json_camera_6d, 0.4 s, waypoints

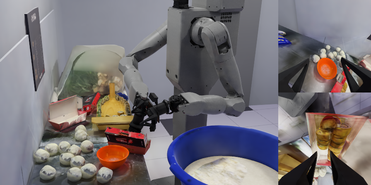R -30 245 1806, -22 90 38, -25 32 -91, 37. L -7 119 1543, -90 31 -30, -43 -55 71, 89. Camera 919, 0 -94 -34
{"right": {"position": [-0.030, 0.245, 1.806], "rotation": [0.942, 0.299, -0.153, -0.250, 0.320, -0.914], "gripper": 0.037}, "left": {"position": [-0.007, 0.119, 1.543], "rotation": [-0.055, -0.773, -0.632, -0.432, -0.552, 0.713], "gripper": 0.089}}

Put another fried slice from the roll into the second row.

{"right": {"position": [-0.029, 0.250, 1.810], "rotation": [0.942, 0.299, -0.151, -0.248, 0.319, -0.915], "gripper": 0.037}, "left": {"position": [-0.007, 0.119, 1.543], "rotation": [-0.056, -0.773, -0.632, -0.432, -0.552, 0.713], "gripper": 0.089}}
